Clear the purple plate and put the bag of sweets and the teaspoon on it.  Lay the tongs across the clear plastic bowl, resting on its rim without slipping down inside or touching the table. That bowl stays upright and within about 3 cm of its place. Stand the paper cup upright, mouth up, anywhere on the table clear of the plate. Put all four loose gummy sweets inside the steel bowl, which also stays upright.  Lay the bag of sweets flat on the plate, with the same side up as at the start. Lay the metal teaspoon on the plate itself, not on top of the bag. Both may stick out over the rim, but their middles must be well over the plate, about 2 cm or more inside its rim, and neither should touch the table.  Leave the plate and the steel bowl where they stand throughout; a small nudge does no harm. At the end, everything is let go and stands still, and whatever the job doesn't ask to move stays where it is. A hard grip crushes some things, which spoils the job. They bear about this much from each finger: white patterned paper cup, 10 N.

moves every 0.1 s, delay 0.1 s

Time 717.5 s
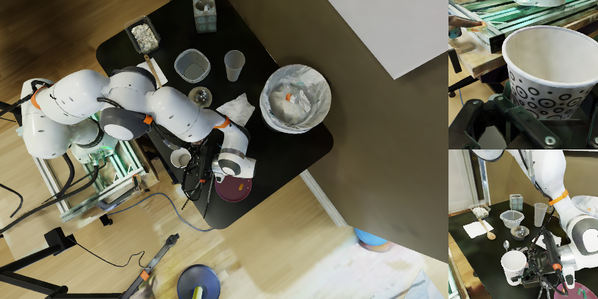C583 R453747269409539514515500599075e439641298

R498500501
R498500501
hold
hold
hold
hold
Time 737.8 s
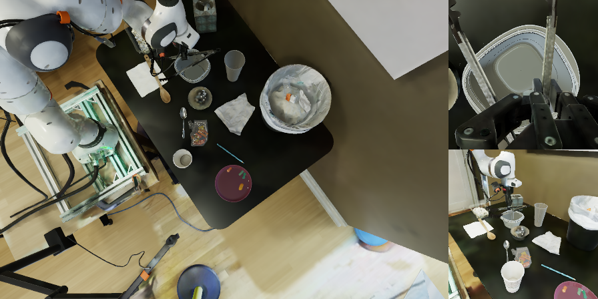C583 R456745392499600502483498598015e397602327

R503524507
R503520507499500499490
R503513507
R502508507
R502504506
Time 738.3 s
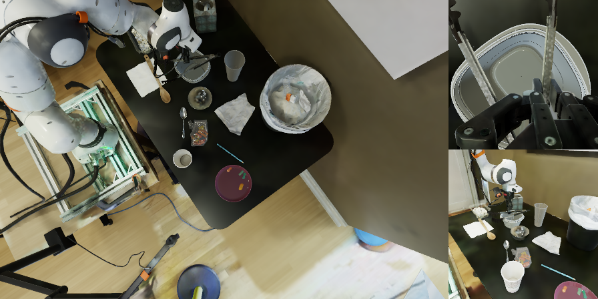C583 R457753393498600499484500599015e401607332

R501501505
R501501504
R500501504
R500501502500500499521
R500501501500500499521
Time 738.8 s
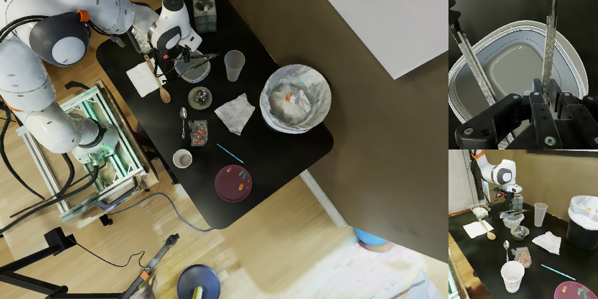C583 R457754394499600500483500599015e401607333

R500501500500500499521
R500501499500500500511
R499501498
R499501498
R499501499
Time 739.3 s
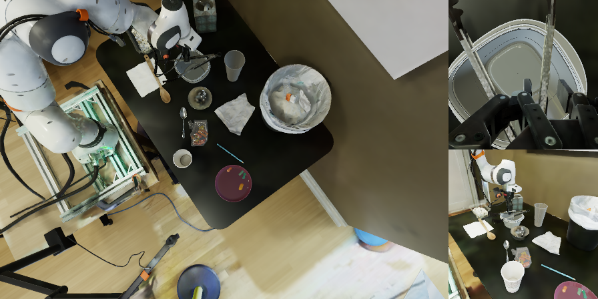C583 R458754395500600500483500599036e401607332

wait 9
R499482499
R499464499
R507458482500497500509
R514456463500493501509
R523469438499488501506
R529483418499485501500
R531494409498484502500
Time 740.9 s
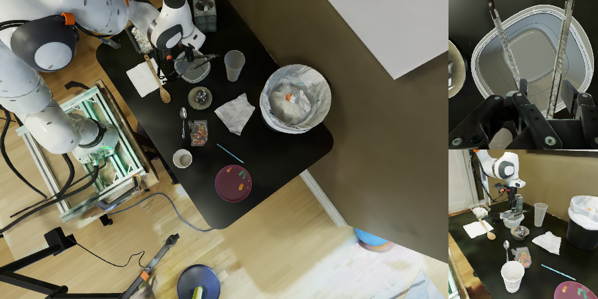C583 R465744387501600500477500597045e399602326

R531499409499483502500
R531501413500482501500
R531500417500481500500
R532500419501481499500
R532499420501481499500
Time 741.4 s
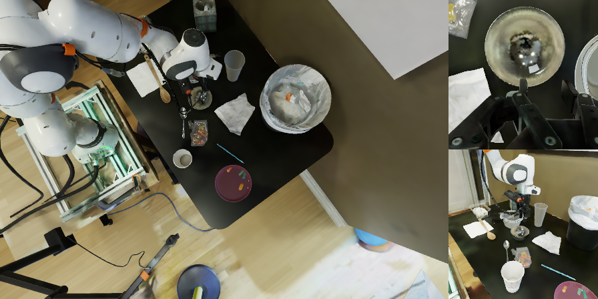C583 R479745352500600497459503591045e403600315

R534500420501481499500
R535501421501482499500
R537503422501482499500
R540505423501482499500
R543507424501481499500
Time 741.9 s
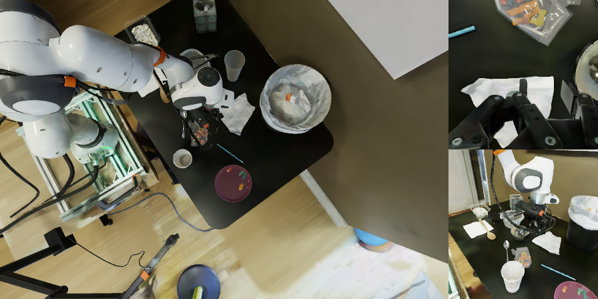C583 R492746319501600496440503580045e408601305

R546508424501481499500
R547509424502481499500
R548509423502482500500
R548509423502482500500
R547509424502482501500
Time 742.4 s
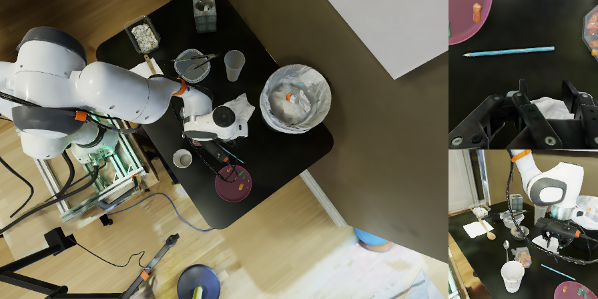C583 R506747287503600496424505565045e416606294

R547509427502482501500
R547509429502482501500
R542509443503485501500
R537508455503487501500
R529507472503490501500
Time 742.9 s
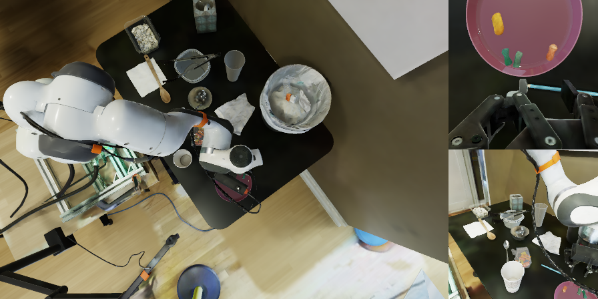C583 R520749257504600495413506549045e424615282

R524505483503492501500
R517503495504495500500
R512501501504496500500
R508500504504497500500
R506499505503498501500
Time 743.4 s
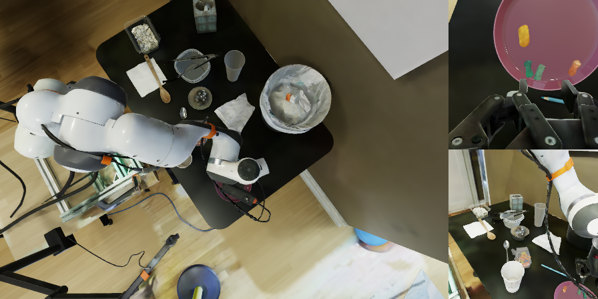C583 R525751249505600495410506544045e427621278

R505499505503498501500
R505499505503499501500
R504500504503499500500
R503500502
hold
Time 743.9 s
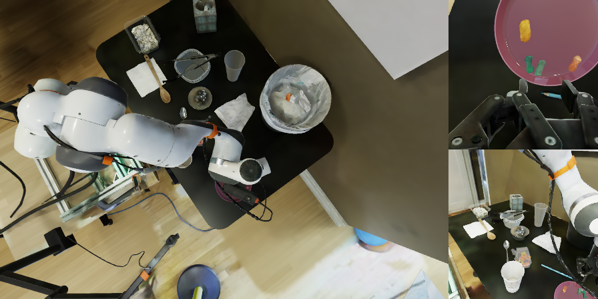C583 R526751251504600497410505543045e427621278

hold
hold
hold
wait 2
R498509486500499501492
R497519472500497501492
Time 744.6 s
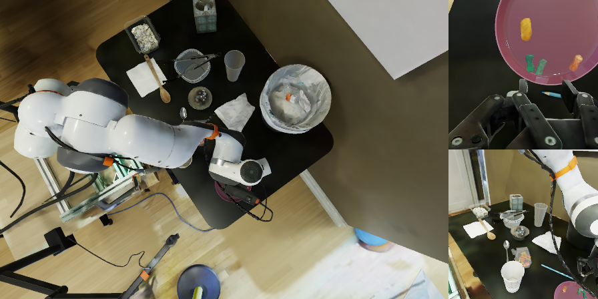C583 R527751251504600498409504542043e428623277

R497529459500496501495
R498536451501496501500
R500539462501497501500
R504539475501497501500
R506538490
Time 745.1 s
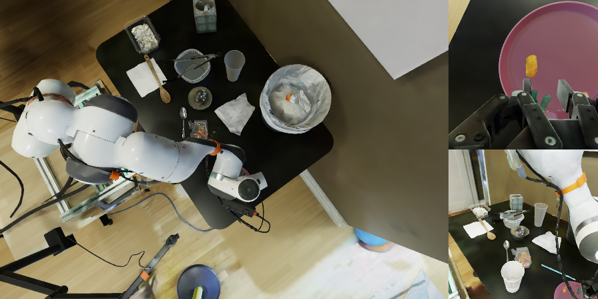C583 R523761236502600499408502539036e430629271

R508537500500499501500
R508531503
R508526501
R508516499
R507508498
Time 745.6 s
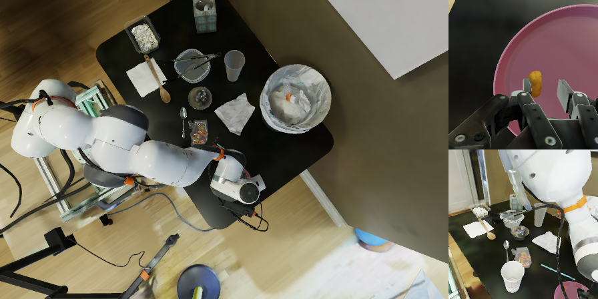C583 R523773236499600501407499538036e434638268

R507504499499500499500
R506502499
R505502499
R503502500
R503502500
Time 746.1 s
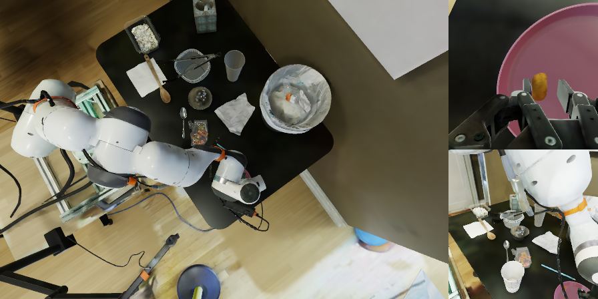C583 R525775235500600501407499538036e434641268

R502501500
R503501500
R502501500
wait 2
R501500499499500500464
R500500498499500500464
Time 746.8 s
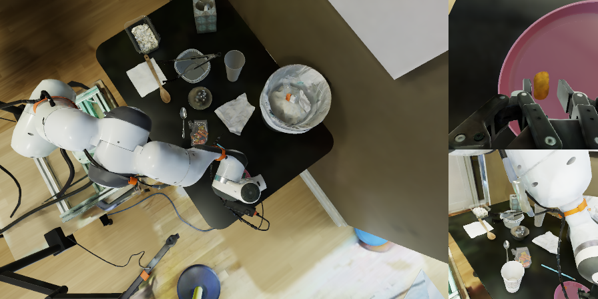C583 R525775236500600501407499537035e435641268

R500501498499500500468
R499501498499500500478
R499501499500500500486
R499501499500500500486
R499501499500500500486
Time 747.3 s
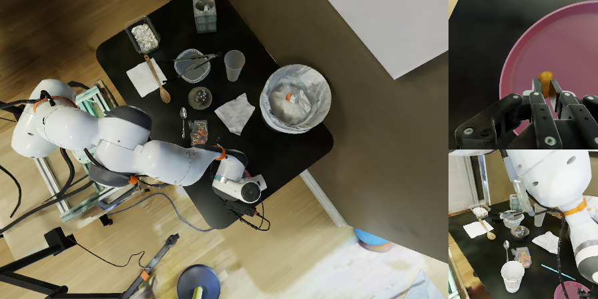C583 R525775235500600500407500537015e434640269

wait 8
R498481502
R497461504
R486454528
R473451553
R459459577500499501490
R450468590
R444475593
